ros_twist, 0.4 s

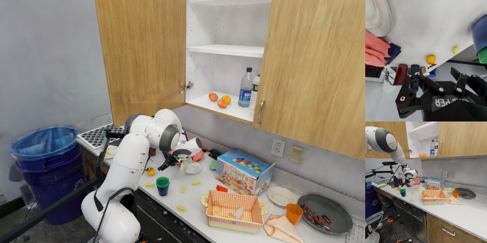R 414 464 103, -42 60 -68, -83 -55 2, 88. Camera -51 -567 938, 47 78 -42, 86 -52 0

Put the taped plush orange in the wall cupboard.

twist: {linear: {x: -0.010, y: 0.028, z: -0.017}, angular: {x: -0.01, y: 0.00, z: 0.04}}
gripper: {position: 0.088}
